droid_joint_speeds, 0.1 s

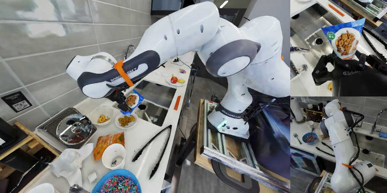R joints 49 54 -28 -67 7 84 -26, 540 263 122, -38 -46 -80, -75 66 -3, 83. Camera 272 607 524, 34 -72 -61, -88 -47 5

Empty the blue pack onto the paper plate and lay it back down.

[0.13, -0.70, 0.02, -1.13, 0.08, 0.95, -0.25, 0.07]
